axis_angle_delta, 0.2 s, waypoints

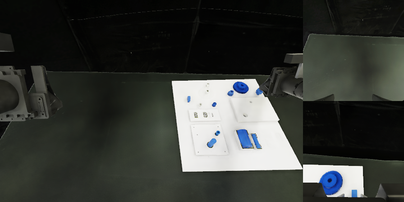R 515 -456 61, 84 4 -55, 4 -100 0, 31. L 330 253 234, 75 0 -67, 1 -100 1, 73. Camera 136 -12 539, 56 1 -83, 0 -100 -2

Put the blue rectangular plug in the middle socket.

right position: 0.9 -0.2 -1.9; rotation: 0.07 0.12 0.99 0.7; gripper: 3.2
left position: 0.0 0.0 0.0
